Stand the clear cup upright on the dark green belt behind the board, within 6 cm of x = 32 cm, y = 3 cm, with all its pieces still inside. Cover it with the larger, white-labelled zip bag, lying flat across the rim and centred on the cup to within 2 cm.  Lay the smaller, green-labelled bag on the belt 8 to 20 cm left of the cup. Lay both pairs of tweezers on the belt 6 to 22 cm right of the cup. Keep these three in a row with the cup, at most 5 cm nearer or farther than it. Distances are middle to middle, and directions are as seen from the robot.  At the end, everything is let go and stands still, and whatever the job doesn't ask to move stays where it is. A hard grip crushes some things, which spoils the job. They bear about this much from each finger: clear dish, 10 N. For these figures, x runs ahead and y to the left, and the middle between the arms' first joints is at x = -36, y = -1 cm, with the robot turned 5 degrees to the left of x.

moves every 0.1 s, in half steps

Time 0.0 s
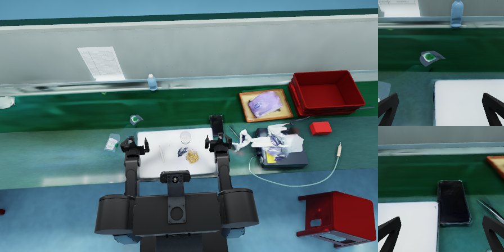C562 R542786392495537593600501505099e560783274 L430785388495536593600500506099e426783267

R450496504482490496500
R396490510467480493500
R356462524471474494500
R349452529474474497500
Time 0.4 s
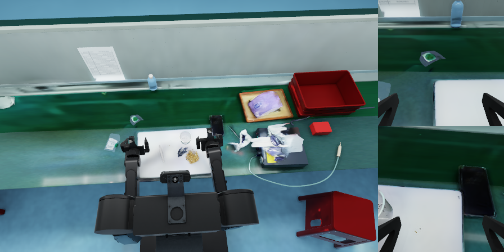C562 R526787393488560579599497517099e555783284 L430785388495536593600500506099e426783267

R357466522468474498500
R361474521464474495500
R385492522476482497500e463484593
R405506518488488500500e479484565
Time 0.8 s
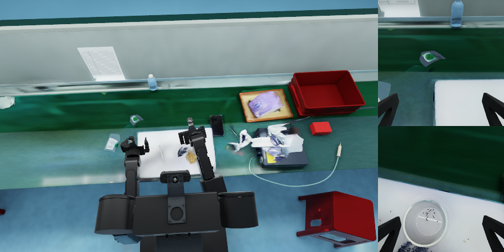C562 R502783396480574564595500531099e545782302 L430785388495536593600500506099e426783267

R449530502490490498500
R481538502494496499500
R493520503
R496508501e509498506
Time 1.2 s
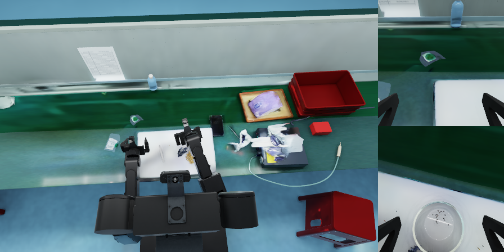C562 R498788396479577560594500533099e545781304 L430785388495536593600500506099e426783267

R496502501e509498506
R496502501
hold
hold
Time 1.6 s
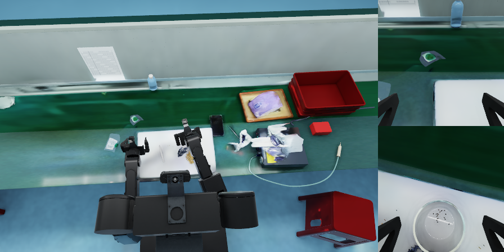C562 R498788396479577560594500533099e546781304 L430785388495536593600500506099e426783267

hold
hold
hold
hold
hold
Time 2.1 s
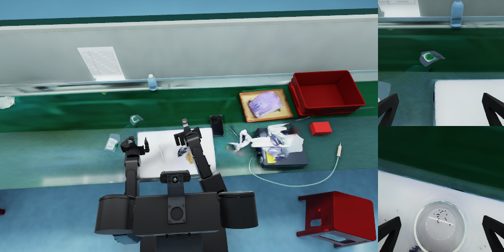C562 R498788396479577560594500533099e546781304 L430785388495536593600500506099e426783267

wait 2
R497514505
R492530509
R495542505
R496542499e516498501
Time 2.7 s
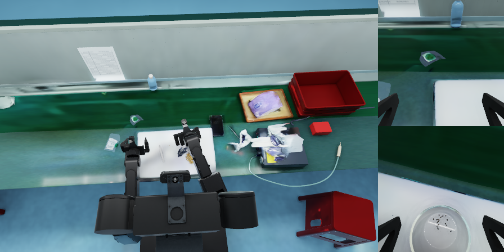C562 R497793398478576561594501533099e546781305 L430785388495536593600500506099e426783267

R497536495498500500495e520498502
R503532495499498496495
R503518496498500500495
R497512495498500500495
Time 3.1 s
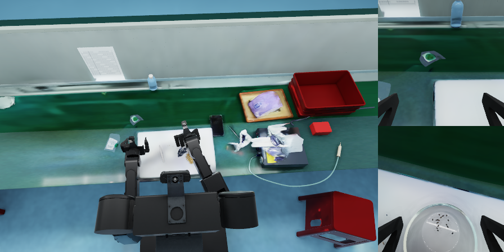C562 R497797398479577561594500533093e549781305 L430785388495536593600500506099e426783267

R499508496500500500495
R499506496500500500495e508498502
R499504496498500500495e508498502
R499504496498498498495
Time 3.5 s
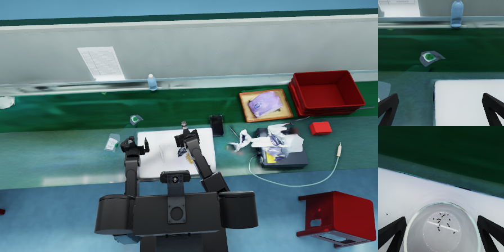C562 R497798397478577561594500534085e550781305 L430785388495536593600500506099e426783267

R500500500500500500495
R500500500500502500495
R498500498500500500495
R498500498500500500495
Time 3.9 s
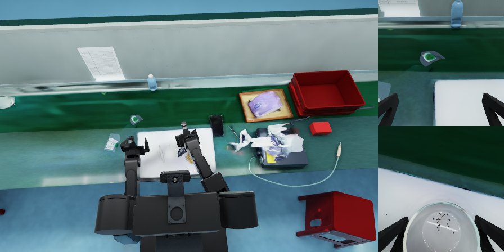C562 R497798398479577561594500534078e550781305 L430785388495536593600500506099e426783267

R500500498500500500495
R498500500500500500495
R500500500500500500495
R500500500500500500495
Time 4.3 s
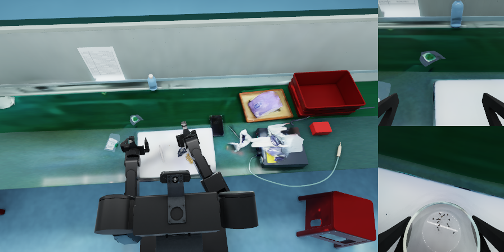C562 R497798398479577561594500534071e550781305 L430785388495536593600500506099e426783267

R500500500500500500495
hold
hold
hold
R500490500
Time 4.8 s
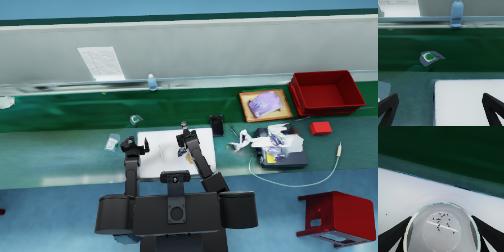C562 R497798397479577560594500534069e550781306 L430785388495536593600500506099e426783267

R500480500
R500462500
R499444504
R498448510506500501500
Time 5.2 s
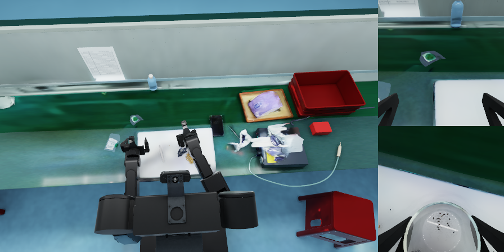C562 R497795396480579558594500534069e550780306 L430785388495536593600500506099e426783267

R498466510508500502500e509494516
R499486504e511496508
R496492499
R502490502
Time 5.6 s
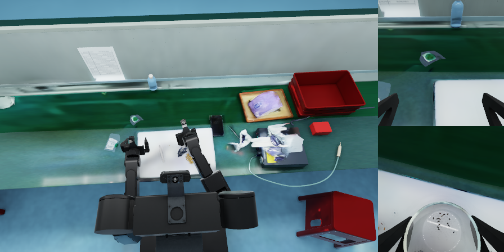C562 R497792397480578560594499533069e550780308 L430785388495536593600500506099e426783267

R502490502
R501492504
R500496502
hold
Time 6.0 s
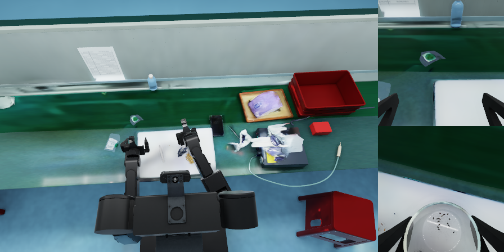C562 R497791397479577560594499533069e550779309 L430785388495536593600500506099e426783267

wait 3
R496498522
R489498545
R482502578
R478516591
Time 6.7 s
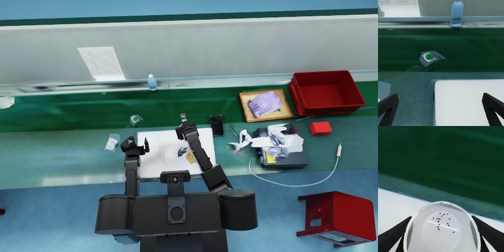C562 R496789408479575563594498534069e549776317 L430785388495536593600500506099e426783267

R470524600494502501500
R467524604492502500500e469446594
R470528600492502500500e471438594
R476530597495500495500
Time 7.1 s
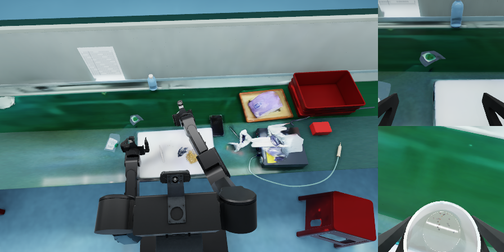C562 R491789429479574563594499533069e544766334 L430785388495536593600500506099e426783267

R475546573493500496500
R473556552490500498500
R480564529490500500500
R487564516490500498500
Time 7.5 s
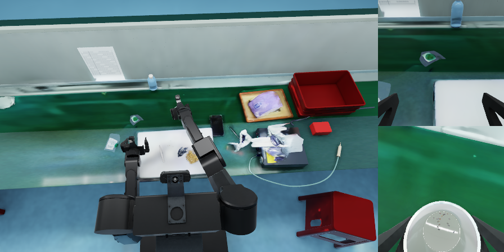C562 R488796441479575563594498533069e539757344 L430785388495536593600500506099e426783267

R493554503492500498500
R491544496492500500500
R487526493e496490509
R485512493e496492507
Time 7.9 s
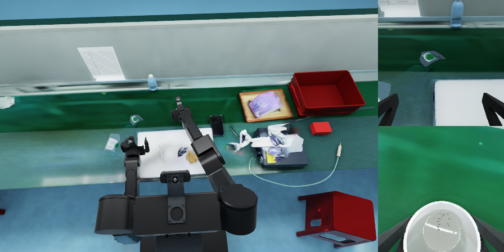C562 R487803441478577560594501533069e538755346 L430785388495536593600500506099e426783267

R492502498
R494502499
R494502499
R494502499
R498504500
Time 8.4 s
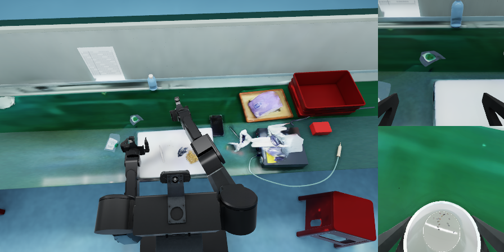C562 R487803441478577560594500534069e538755347 L430785388495536593600500506099e426783267

R500504498
hold
hold
hold
R498500500500500500529
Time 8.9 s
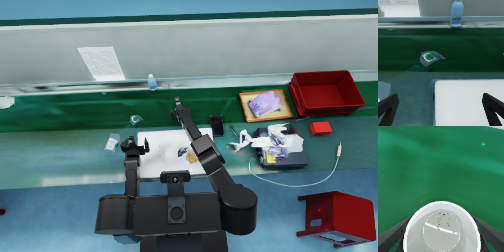C562 R487803441479577560594500534074e538755347 L430785388495536593600500506099e426783267

R498500500500500500529
R496500499500500500519
hold
hold
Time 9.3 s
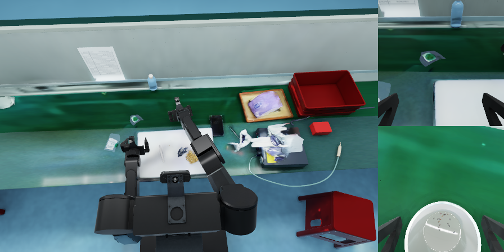C562 R487803441479577560594500533096e538755347 L430785388495536593600500506099e426783267

hold
hold
R502486498 L494506521491492496500
R503468496 L487514542481482492500
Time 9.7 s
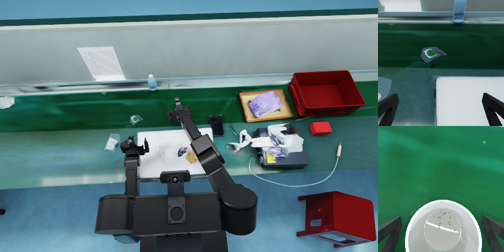C562 R487802440480578559594500533096e538755346 L428787389492541591600500509099e427783269

R508444491 L489508565482478490500
R517432487505498503500 L492510568480478488500
R571460473502496500495 L486522558477478491500
R621484465498494498495 L486524558477478491500
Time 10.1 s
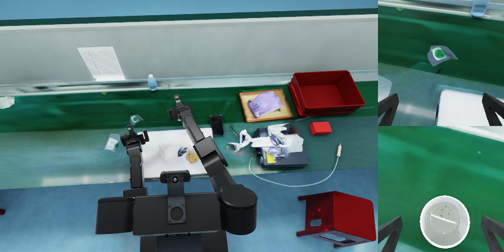C562 R490792436477579557593500537094e545758343 L425788400481554582597496525099e433783286

R659504461496494497495e636530452 L490524559478478489500e509486589
R665506460497494495495e637518448 L490522561478478489500e502480592
R657500458497492493495 L494522560475482491500
R648498454496492497495 L490522559475480491500
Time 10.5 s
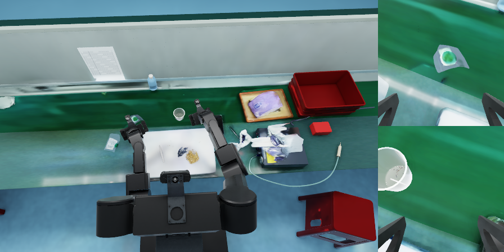C562 R520794428476582552590500543087e569761334 L421791411473568568591495542099e434779303

R650502453496492497495 L494524560476480489500
R658506454495492495495 L496526558476480489500e501456594
R660506453495492495495 L492528558473480491500e493450596
R658506454495494495495 L492526558473482493500
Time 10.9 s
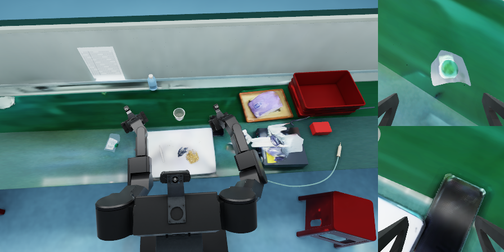C562 R548796419473585546587500550079e589758324 L420794422469579553583495556099e435771321

R650510453493494494495 L487528555473480493500
R640516455493494494495 L488532549473480491500
R604532468495498495495 L493546535481490494500
R572548476495504497495 L503556525491498496500
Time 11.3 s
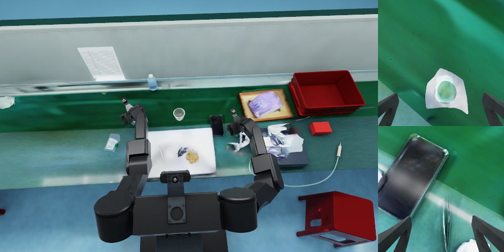C562 R570798413474586544584499553072e602752317 L415797432466584541576499565099e435760337

R534548484494502499495 L509562504493500494500
R515544487496500499495 L509560494491500496500e492490509
R508528491498502500495 L511532496e493492507
R502518490496500499495 L502506500
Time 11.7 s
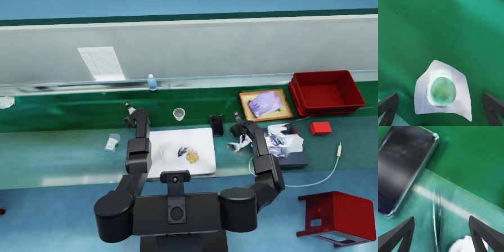C562 R573803412474586544585499552066e603752316 L418807431469587538576500565099e435758338

R498512491496498499495 L493494505
R497510493498500500495 L493494505
R497508495498500500495 L493496503
R497506493498498500495 L494498501
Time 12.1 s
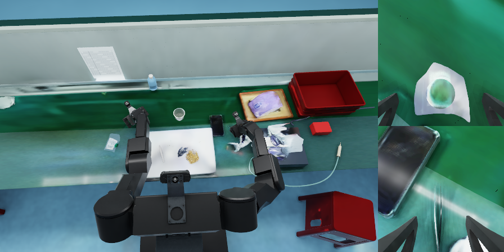C562 R573804412474586543585499553057e602752316 L418806432468587538576500565099e434757339

R497506495500498500495 L496502499
R501504496500500500495
R501504496498500500495
R500502498498500500495
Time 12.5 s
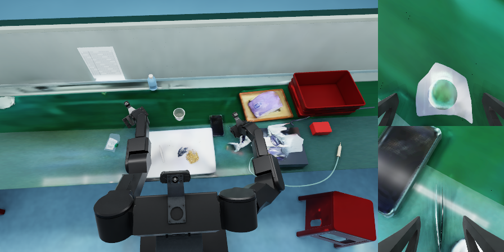C562 R573804411474587543585499553050e602752316 L417806432468587537576500565099e434757339

R500498500500500500495
R500498502502500500495
R500498502500500500495
R500500500500500500495
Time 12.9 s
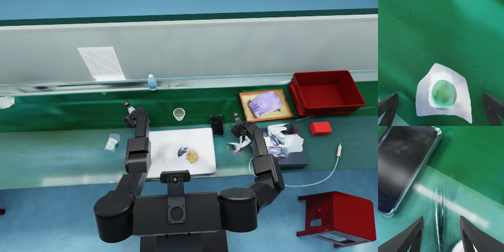C562 R573805411474587543585499553044e602752316 L417806432468587538576500565099e434757339

R500498500500500500495
R502498500500500500495
R500498502502500500495
R502498500500500500495
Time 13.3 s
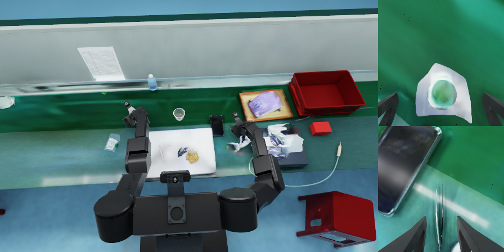C562 R573805411474587543585499553035e602752316 L417806432468587538576500565099e434757339

R500500500500500500495
R502498500500500500495
R500498500500500500495
hold
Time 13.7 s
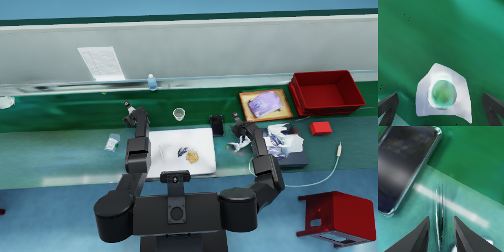C562 R573805411474587543585499553029e602752316 L417806432468587538576500565099e434757339

hold
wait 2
R498510498500502500500 L502508502
R495520497500504500500 L503518505500502500500
R495526495 L504522503
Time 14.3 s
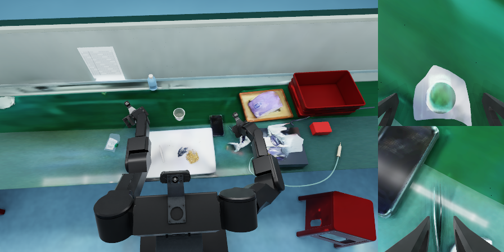C562 R573805411475587544586499552028e602752315 L417807433467586539576500564099e434756340

R489528494 L502524498
R493526494 L501520496
R497524495 L501516496
R497522495 L500512498
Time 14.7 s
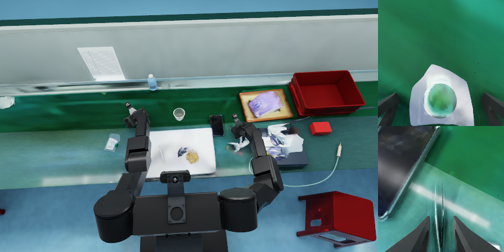C562 R573808411475586544586499551028e601753315 L417810433467586539577501564099e434756341

R495520495 L501514496
R495514495498500500479 L501514494498500498461
R495512497498500500479 L502512492498500498461
R495510495498500500491 L500512492498500498475
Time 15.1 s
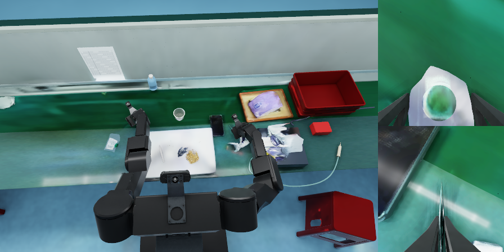C562 R573809411475587544586499551007e601753316 L418810434467586540577500563071e434755341

R495510495 L499508494498500498490
R493510494 L497508493498498498490
R493510494 L497506495498498500490
R493496494 L499492496
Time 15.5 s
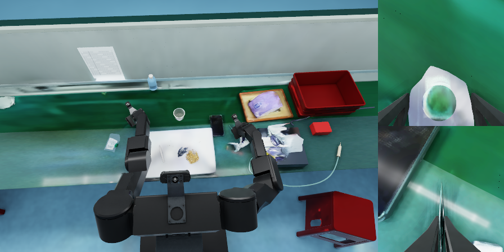C562 R573809411475587544586499551007e601753316 L418810434468586539577500564071e434755341

R495482495 L501480496
R495456497 L498452500
R498432502 L495432503505502505490e484508489
R502438511508498502500 L495438513509502506490e485502495
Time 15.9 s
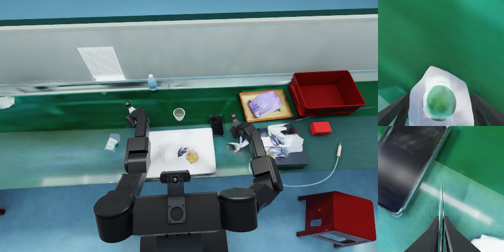C562 R570805409475588540585501552007e601754315 L419805432470588536577500564071e433757340

R509458514508500502500 L489458516509502506490
R516478509 L493482507
R515480509 L495486505
R513482507 L494486507
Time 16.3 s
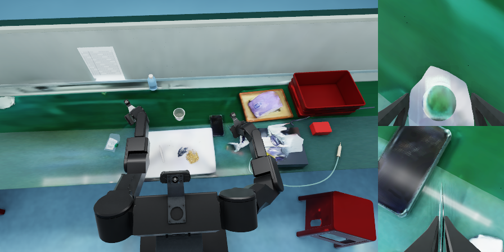C562 R570803409474587541585501552007e602753315 L418803432470588537577499564071e432757339

R513482507 L495486505
R513486507 L495488505
R507488506 L495492503
R501490504
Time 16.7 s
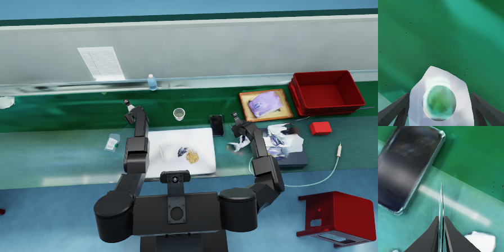C562 R571802410474587542586500551007e602753314 L418802433469587538577499564071e432757339

R499494504
R500496502
hold
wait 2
R472488517500510500500 L522490502500522500490
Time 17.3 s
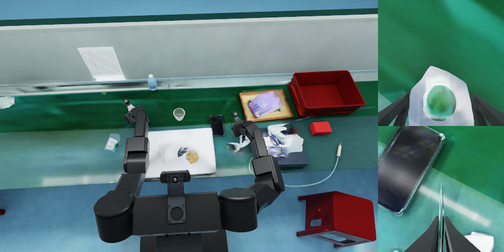C562 R572801410476587542587500549007e601753315 L418801433470587539579499562071e432757339

R445478532500522500500 L544482505500542500490
R389476555504522503500 L552480504504550503490
R344488565505516505500 L558486506502550500490
R335498569503518505500 L564490507502550498490
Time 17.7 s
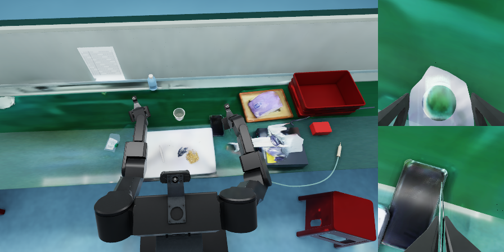C562 R556796422486586549595498532007e588758324 L429798435484587547595500531071e429760335

R346506565499520504500 L566492507502550498490
R352512564495522503500 L567496503500550498490
R357516563494522501500 L565500503498548500490
R361520560494520501500 L563504502498548500490
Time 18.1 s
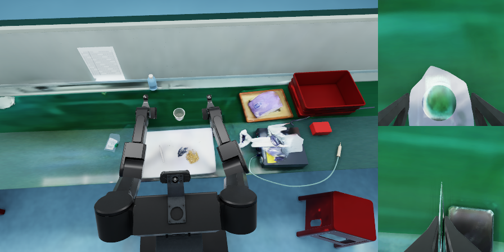C562 R530795436493585551599500514007e565758339 L443797435503586550600500494071e426760335

R369526555494520501500 L560506504498546498490
R412552531492512498500 L542526506498526498490
R445572509491500496500 L523546507
R481582492491500496500 L517562497494500499490
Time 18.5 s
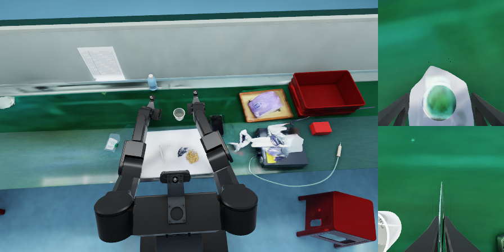C562 R514800444495585552600501508007e548753348 L449801437511585551598500478071e425758336

R501578486491502496500 L516560493494500499490
R494554489494500499500 L517544495
R487538491 L519536496
R481522492 L517522497
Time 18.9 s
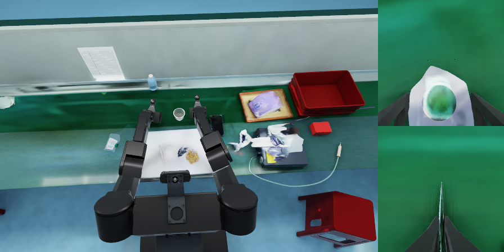C562 R517809444497586551600499506007e547752349 L449808436511586550598500479071e426758336

R479512492 L516510499
R481508492 L518502502
R481508494 L518500502
R481508494 L518502502
R481508492 L518502502
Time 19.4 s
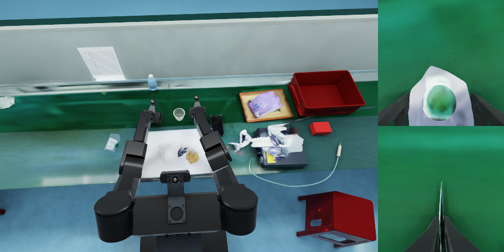C562 R516809443497586550600500507007e546752349 L450809436511586549598500479071e426758337

R485506493 L514502501
R493506494 L506502499
R501506496
R500504498
hold
R500504498
R500504498
hold
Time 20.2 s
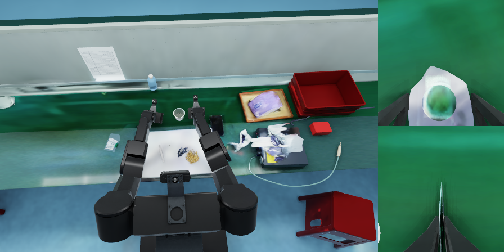C562 R514809443496586550600500507007e546752349 L451809436511586549598499478071e427758337

R500502498498500498515 L500500500500500500519
R500504498498500498515 L500500500498500500519
R500500500500500500511 L500500500498500500515
R500496502
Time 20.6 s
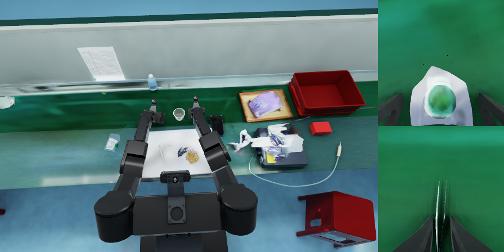C562 R514810443497587549600500507021e546752349 L451809436511587549598499478089e427758337

R500496502
R500496502
hold
R500480500 L502482500
R500464500 L500466498
R497442495 L495444495
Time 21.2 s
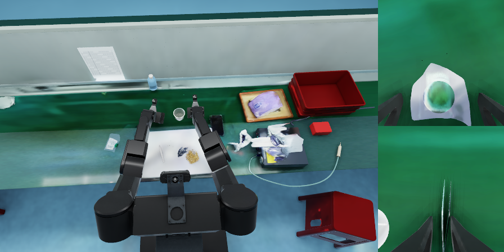C562 R512806442496588548600501507021e546753348 L451806435511588546597500478089e426758337

R497434483 L490428490506500499500
R475450450508494500505 L453448470507498497508
R454466423511490498505 L412474452506498499508
R425482395508486500500 L372496436504496503505
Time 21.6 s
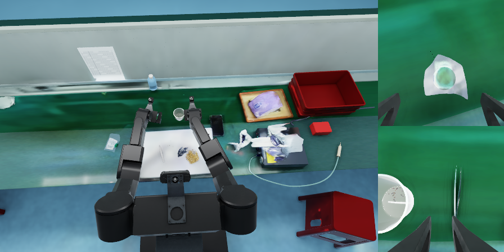C562 R507799430496587549600499510025e547761340 L444798429512587547597499477095e421762330

R412482388508486502500 L369498433
R410474392509488504500 L382492437
R398472390509486504500 L386488438
R397476385509484504500e480534449 L382490436
